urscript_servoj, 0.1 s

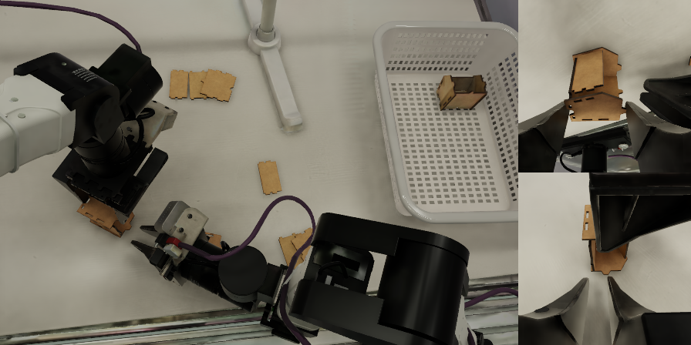R joints 69 122 32 85 7 1, 184 113 45, 47 88 -11, 88 -47 -1, 21. L joints -32 99 69 -60 0 -4, 228 163 70, -1 1 -100, -47 -88 0, 60. Camera 21 5 719, 37 -9 -93, -2 -100 9
servoj([1.1996, 2.1300, 0.5514, 1.4793, 0.1219, 0.0139]) # right
rq_move(192) # right
servoj([-0.5601, 1.7312, 1.2050, -1.0527, -0.0064, -0.0648]) # left
rq_move(78) # left

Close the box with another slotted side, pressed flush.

rq_move(196) # right
servoj([-0.5608, 1.7363, 1.1814, -1.0131, -0.0094, -0.0688]) # left
rq_move(110) # left
